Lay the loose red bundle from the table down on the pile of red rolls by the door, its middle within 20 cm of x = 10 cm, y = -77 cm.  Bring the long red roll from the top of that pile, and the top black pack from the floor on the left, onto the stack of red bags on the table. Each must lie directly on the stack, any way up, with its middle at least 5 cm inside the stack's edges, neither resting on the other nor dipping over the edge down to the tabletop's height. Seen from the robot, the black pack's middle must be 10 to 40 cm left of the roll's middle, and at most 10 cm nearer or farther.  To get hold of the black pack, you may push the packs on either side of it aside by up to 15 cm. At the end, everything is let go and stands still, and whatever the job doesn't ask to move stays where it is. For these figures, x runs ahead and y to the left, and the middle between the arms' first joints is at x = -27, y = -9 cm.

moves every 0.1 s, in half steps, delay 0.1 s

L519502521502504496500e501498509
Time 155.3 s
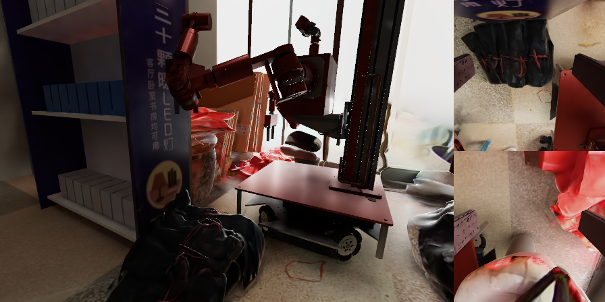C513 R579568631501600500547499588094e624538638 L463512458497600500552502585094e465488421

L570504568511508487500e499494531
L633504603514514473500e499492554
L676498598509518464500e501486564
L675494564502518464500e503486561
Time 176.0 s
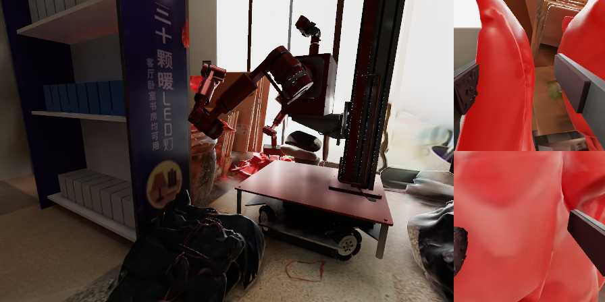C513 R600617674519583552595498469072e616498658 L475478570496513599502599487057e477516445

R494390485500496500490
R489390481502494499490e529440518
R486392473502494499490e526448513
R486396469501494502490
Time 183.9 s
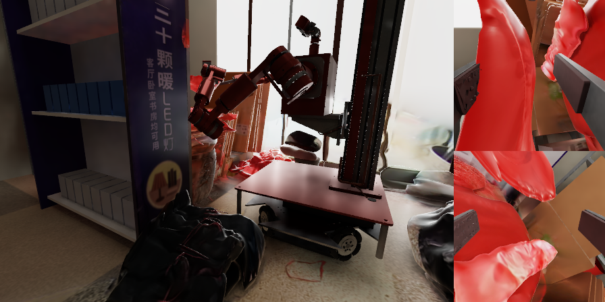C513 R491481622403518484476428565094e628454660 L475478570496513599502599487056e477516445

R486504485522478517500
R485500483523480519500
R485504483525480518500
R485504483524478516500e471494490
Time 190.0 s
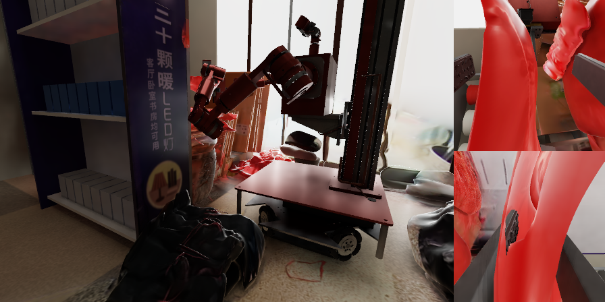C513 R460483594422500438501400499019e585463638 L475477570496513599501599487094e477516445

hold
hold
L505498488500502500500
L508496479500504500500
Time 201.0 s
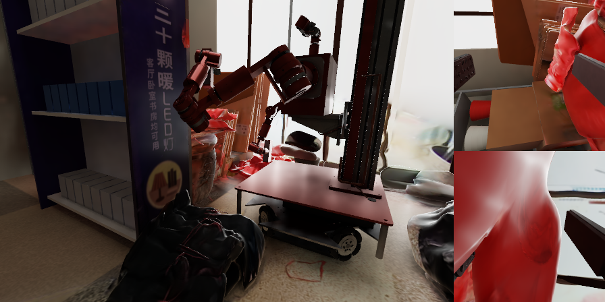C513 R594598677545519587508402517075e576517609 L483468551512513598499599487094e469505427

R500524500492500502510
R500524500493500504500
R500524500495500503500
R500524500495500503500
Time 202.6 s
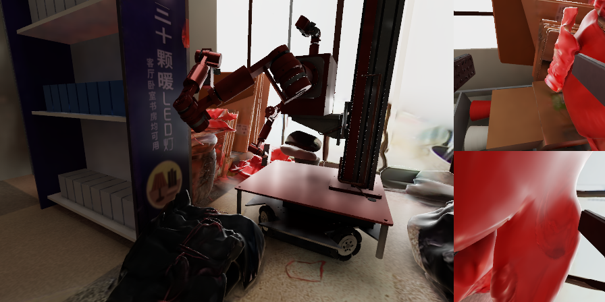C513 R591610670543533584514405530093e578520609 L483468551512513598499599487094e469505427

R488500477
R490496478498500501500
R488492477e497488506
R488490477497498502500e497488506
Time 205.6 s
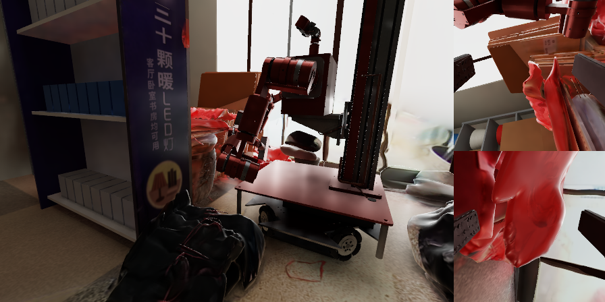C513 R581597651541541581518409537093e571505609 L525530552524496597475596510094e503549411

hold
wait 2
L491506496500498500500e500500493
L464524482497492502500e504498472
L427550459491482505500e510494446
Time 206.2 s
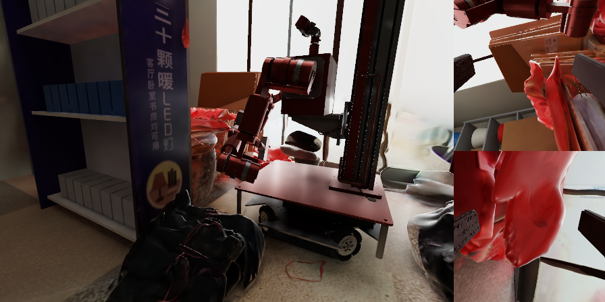C513 R581597651541541581518409537093e571505609 L522531551521496598474596510094e504548407

L400570436489476509500e513488420
L384586410485474518500e516476402
L378596384479474524500e519462387
L384598362473478530500e518444380
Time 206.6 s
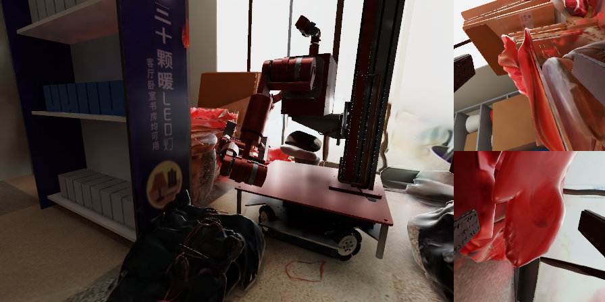C513 R581597651541541581518409537093e571505609 L501546536504506600465593496094e506544392

L400594346468484533500e515426380
L422582340466494536500e511410389
L443570341462506541500e502394401
L474560353457518542500e493386421
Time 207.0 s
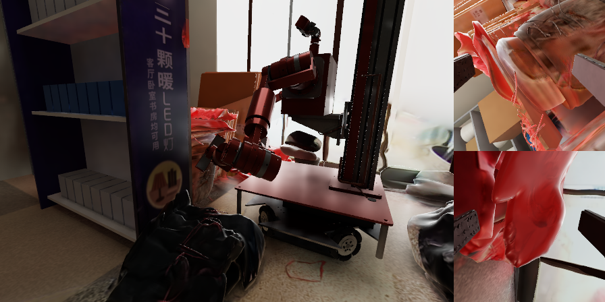C513 R581597651541541581518409537093e571505609 L481565503491528596443577472094e508527368

L494554369454528541500e481382444
L512550383454538536500e468382465
L523542401455544534500e458390488
L532542413456548528500e453400507
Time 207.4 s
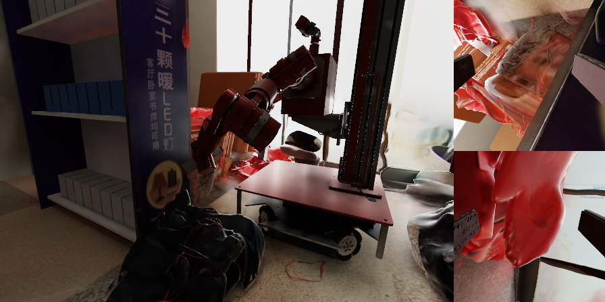C513 R581597651541541581518409537093e571505609 L481577473500560580415542469094e502501357

L536540428459550522500e448416522
L534536440466546518500e451434531
L528530453471540515500e458448534
L527526463476534510500e460462535
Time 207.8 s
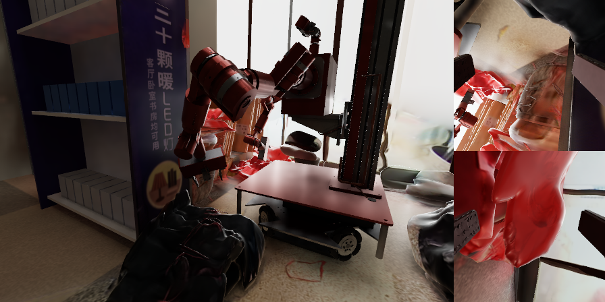C513 R581597651541541581518409537093e571505609 L488584460515579559403524492094e493486361

L518518475483526507500e471476526
L509510488491514505500e484488516
L504504495497504502500e494496506
hold
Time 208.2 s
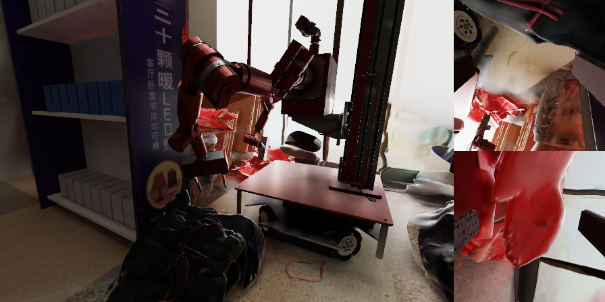C513 R581597651541541581518409537093e571505609 L490587456518584550402520502094e488481365

hold
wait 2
L502502496498504501500e496496505
L507508489494512501500e488490514
L513514478489522504500e477482528
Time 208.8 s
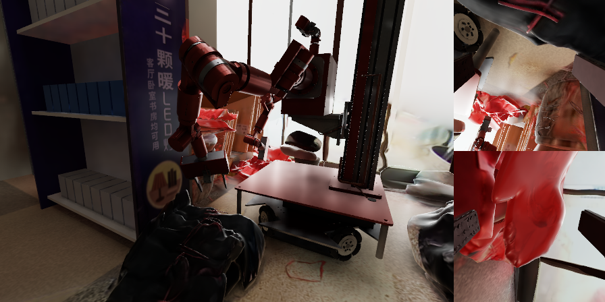C513 R581597651541541581518409537093e571505609 L491587455519586548402519506094e486479368

L517520467481534507500e466472541
L518524457477544509500e457468558
L519526445473552509500e452464572
L514526438468560509500e451466590
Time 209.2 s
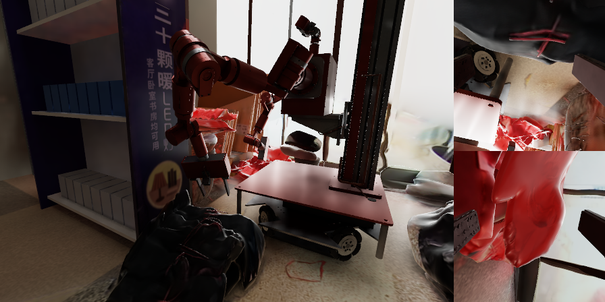C513 R581597651541541581518409537093e571505609 L495592445526593525407517533094e478474380

L509524437468566509500e452470603
L502520436466570509500e457476616
L490516441466576509500e462484629
L482512450467578508500e474492636
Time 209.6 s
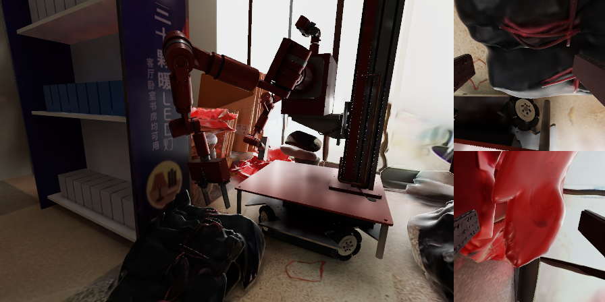C513 R581597651541541581518409537093e571505609 L494596431523597487435525572094e470468404

L473508462467578508500e483500640
L467506480469580507500e496510642
L466504497471580506500e509518641
L469506514475574505500e520524632
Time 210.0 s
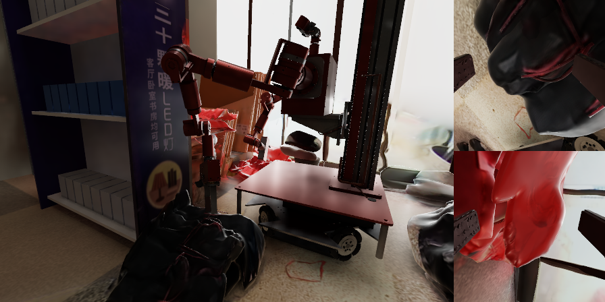C513 R581597651541541581518409537093e571505609 L487597426500590457484542589094e468470433

L472506528480570505500e530526622
L478506538481566504500e536528609
L486508548486558504500e540528595
L493508548489548502500e540524579
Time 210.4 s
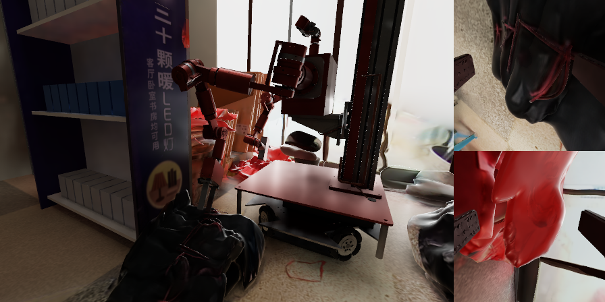C513 R581597651541541581518409537093e571505609 L482598433477584452521553582094e473474454

L498506543492540502500e535520563
L500506532494530501500e528516544
L501504521496518500500e517510525
L500502507e505504509
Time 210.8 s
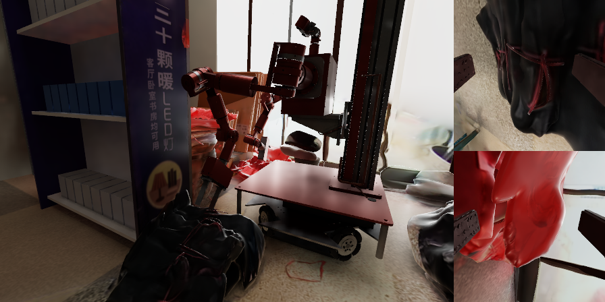C513 R581597651541541581518409537093e571505609 L481600441463581455542558570094e480478467

hold
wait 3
L494506497499498498500
L486512492498496497500
L485516490500496496500
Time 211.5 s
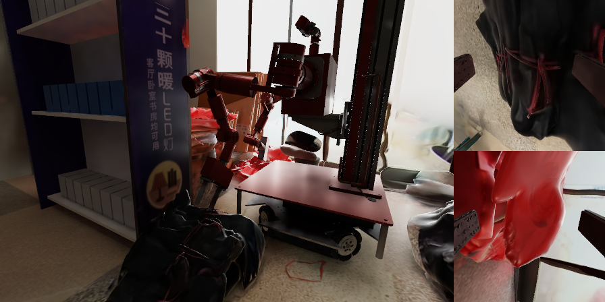C513 R581597651541541581518409537093e571505609 L479601442464581454542558570094e479479466

L487516489500496496500
L487516489498496497500
L487516489498496497500
L487518489498496497500
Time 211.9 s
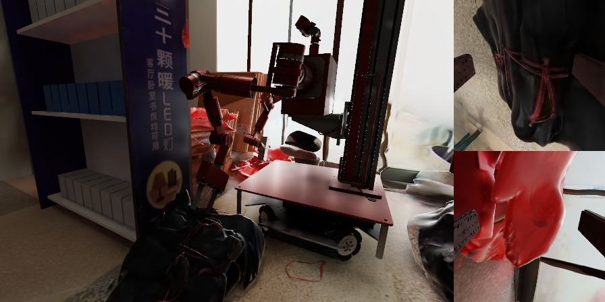C513 R581597651541541581518409537093e571505609 L476604439467582453542557570094e477481463

L487520489498496497500
L495520496
L501518502
L508514509
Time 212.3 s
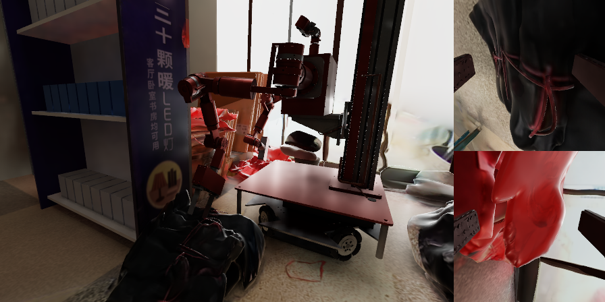C513 R581597651541541581518409537093e571505609 L474608438469582451541558570094e477484462

L513510518
L515506521
L516506523
L513506522
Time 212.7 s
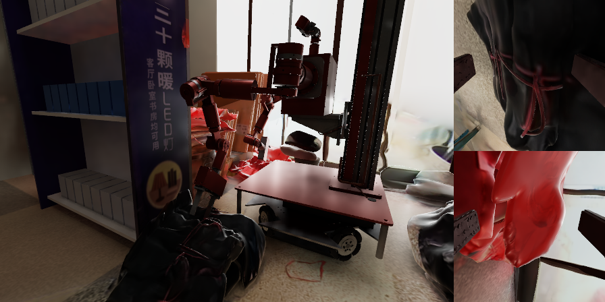C513 R581597651541541581518409537093e571505609 L477610441469581450541559570093e478487464

L513504522
L515502521
L515502521
L507496508
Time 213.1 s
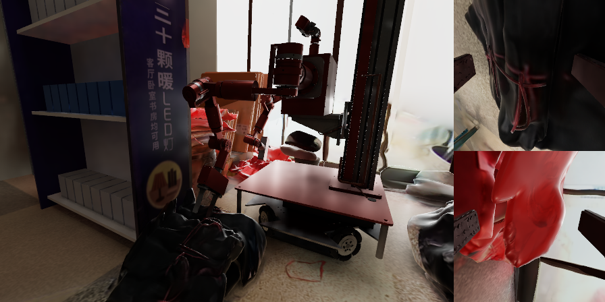C513 R581597651541541581518409537093e571505609 L478610445468580450540560570093e480487466

L498490492
L493490488
L491490485
L490494483
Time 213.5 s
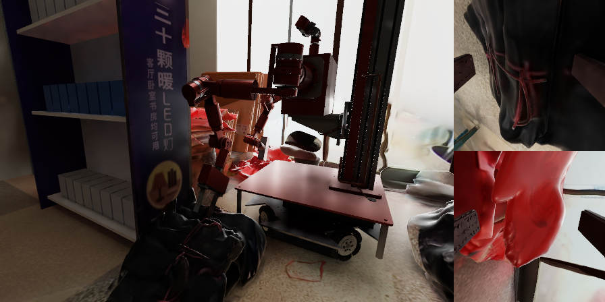C513 R581597651541541581518409537093e571505609 L479608443470582451542558570093e479486465

L487498482
L489502481
L489508481
L490512483
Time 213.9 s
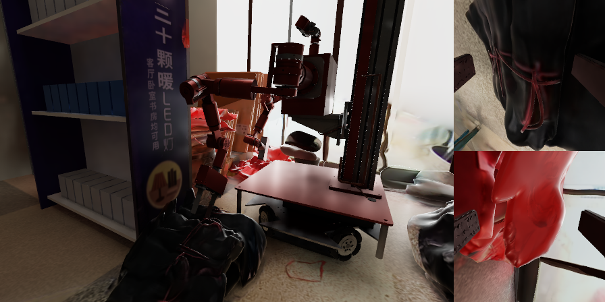C513 R581597651541541581518409537093e571505609 L476609440470582451542557570093e477485463

L491514485
L492516486
L493518488
L494520490
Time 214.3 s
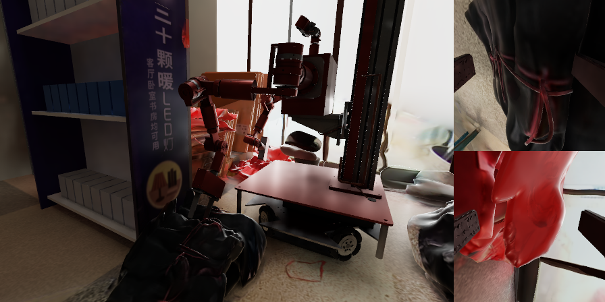C513 R581597651541541581518409537093e571505609 L474612437470582451542557570093e477487461

L494520490
L494520490
L495522491
L498522492
